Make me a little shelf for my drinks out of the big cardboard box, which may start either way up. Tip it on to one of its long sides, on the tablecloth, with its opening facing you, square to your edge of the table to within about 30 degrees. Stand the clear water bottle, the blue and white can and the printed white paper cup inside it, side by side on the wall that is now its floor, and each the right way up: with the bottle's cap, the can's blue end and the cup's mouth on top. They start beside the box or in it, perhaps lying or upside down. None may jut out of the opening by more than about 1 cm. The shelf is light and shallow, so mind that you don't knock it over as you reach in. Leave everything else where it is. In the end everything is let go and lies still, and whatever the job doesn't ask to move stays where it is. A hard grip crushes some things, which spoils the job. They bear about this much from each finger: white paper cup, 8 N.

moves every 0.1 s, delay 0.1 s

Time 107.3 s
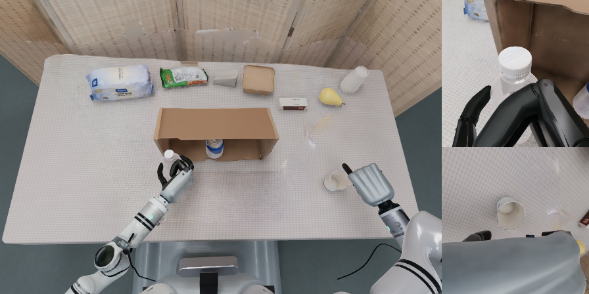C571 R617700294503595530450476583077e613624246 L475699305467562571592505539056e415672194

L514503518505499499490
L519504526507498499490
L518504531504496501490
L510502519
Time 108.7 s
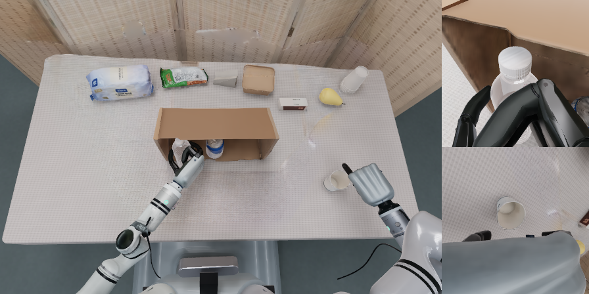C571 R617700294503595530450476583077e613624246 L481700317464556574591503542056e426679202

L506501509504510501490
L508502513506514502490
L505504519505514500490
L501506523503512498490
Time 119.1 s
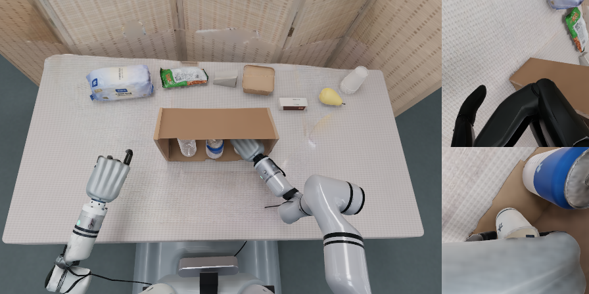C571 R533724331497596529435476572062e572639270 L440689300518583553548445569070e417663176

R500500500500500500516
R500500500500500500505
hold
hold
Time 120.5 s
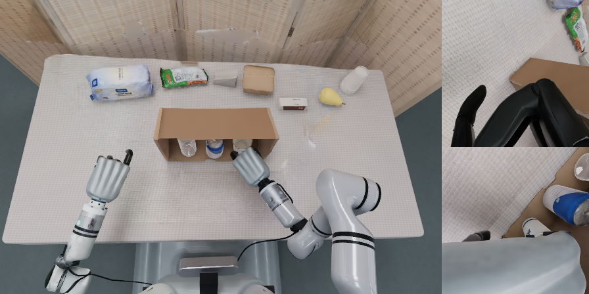C571 R534711306499596529434477571080e576632271 L440689300518583553548445569070e417663176

R499493478500501502500e509511494
R500496491e508507496
R499499496
hold
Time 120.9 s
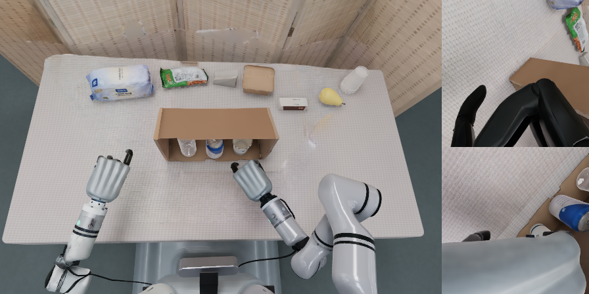C571 R534709297497596529435476572080e579636270 L440689300518583553548445569070e417663176

hold
hold
hold
hold
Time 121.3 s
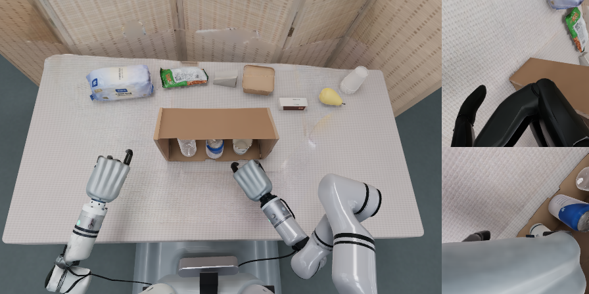C571 R534709298497596529435476572080e579636270 L440689300518583553548445569070e417663176

hold
hold
hold
hold
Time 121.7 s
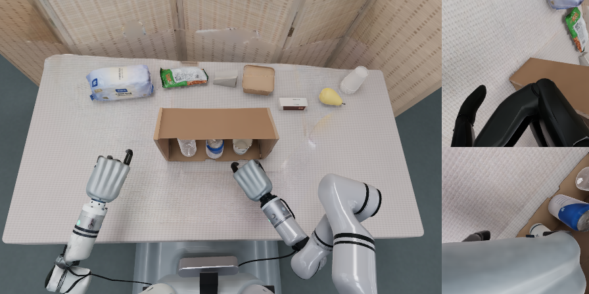C571 R534709297497596529435476572080e579636270 L440689300518583553548445569070e417663176

hold
hold
hold
hold
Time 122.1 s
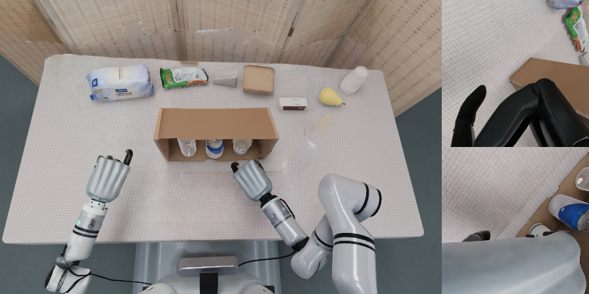C571 R534709297497596529435476572080e579636270 L440689300518583553548445569070e417663176

done
